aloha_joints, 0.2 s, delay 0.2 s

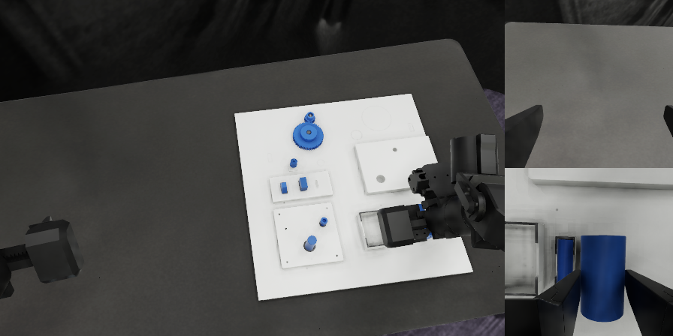R joints -17 90 57 -44 -3 -13, 303 -333 59, 24 -2 -97, -6 -100 1, 29. L joints 0 71 74 -45 -1 0, 354 253 273, 74 2 -67, 1 -100 -2, 86. Camera 152 -6 757, 41 -8 -91, -22 -98 -1
[0.003, 1.238, 1.295, -0.788, -0.017, 0.006, 1.00, -0.295, 1.570, 0.999, -0.762, -0.051, -0.231, 0.33]

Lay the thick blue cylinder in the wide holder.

[0.003, 1.238, 1.295, -0.788, -0.017, 0.006, 1.00, -0.247, 1.564, 1.004, -0.768, -0.036, -0.181, 0.25]
